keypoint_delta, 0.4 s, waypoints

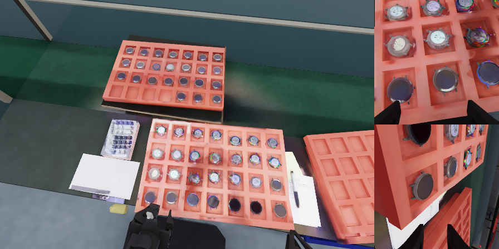R 311 643 -62, 14 57 81, 9 -82 57, 21. L -83 619 5, 15 70 69, 97 1 -23, 60. Camera 795, 0 90 43, 100 0 0

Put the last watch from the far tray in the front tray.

done
